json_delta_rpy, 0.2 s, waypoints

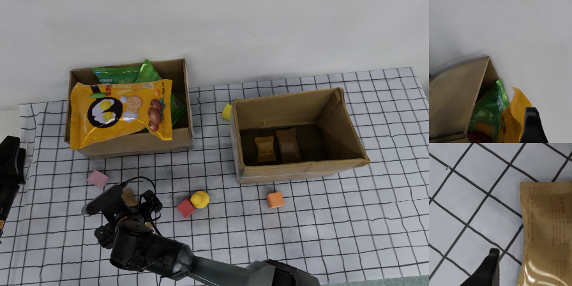R 266 244 70, 35 28 -89, 59 -81 -3, 99. L 378 419 256, 99 -8 -13, 9 -36 93, 42. Camera 176 45 759, 35 -3 -93, -6 -100 1

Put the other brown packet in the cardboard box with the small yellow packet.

{"right": {"position": {"x": -2.1, "y": 3.1, "z": -12.4}, "rotation": {"roll": -1.3, "pitch": 0.0, "yaw": -0.2}, "grip": 1.00}, "left": {"position": {"x": 0.8, "y": -0.6, "z": -0.8}, "rotation": {"roll": -0.2, "pitch": 0.2, "yaw": 0.3}}}
